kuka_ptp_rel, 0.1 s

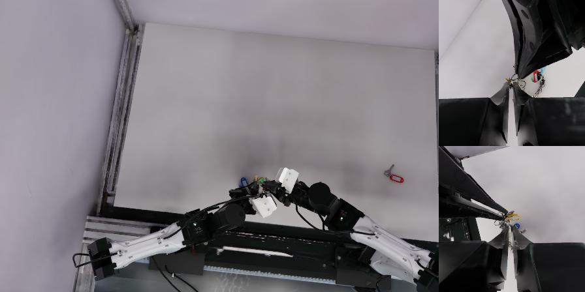R joints 58 73 45 9 -11 -2, 188 54 206, 32 90 -30, 94 -34 -2, 1. L joints -66 43 36 -16 -22 16, 178 87 216, 69 -64 -35, -73 -57 -38, 3. Camera 11 173 1369, 23 3 -97, 11 -99 0

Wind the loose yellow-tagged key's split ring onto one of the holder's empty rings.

R: PTP_REL {A1 0.09, A2 0.06, A3 -0.01, A4 0.07, A5 0.10, A6 0.03}
R: GRIP(0.0)
L: PTP_REL {A1 -0.05, A2 -0.09, A3 -0.08, A4 0.06, A5 -0.04, A6 -0.11}
L: GRIP(0.0)
